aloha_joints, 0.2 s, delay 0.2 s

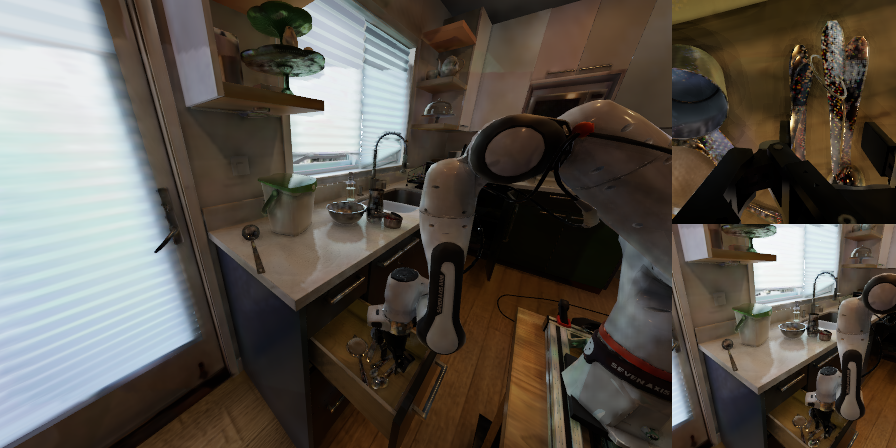R joints 14 47 -1 -137 -12 185 -51, 417 110 -292, 1 0 -100, -97 26 -1, 57. Camera 234 582 377, 62 -69 -37, -74 -67 1
[0.239, 0.818, -0.024, -2.384, -0.204, 3.236, -0.896, 0.64]

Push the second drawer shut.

[0.203, 0.559, 0.026, -2.522, -0.203, 3.101, -0.896, 0.80]
